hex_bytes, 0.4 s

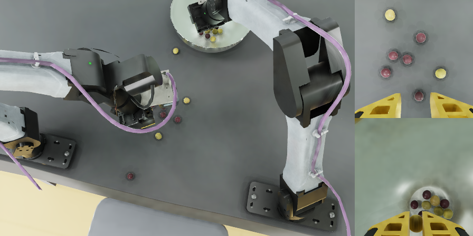R 70 787 560, -17 89 42, 93 0 37, 7. L -64 783 305, 37 92 9, 23 0 -97, 24. Camera 858, 0 94 35, 100 0 0

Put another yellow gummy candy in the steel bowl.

80F7FF93680D79B804F9172F80C90E7EC6B6805BF4
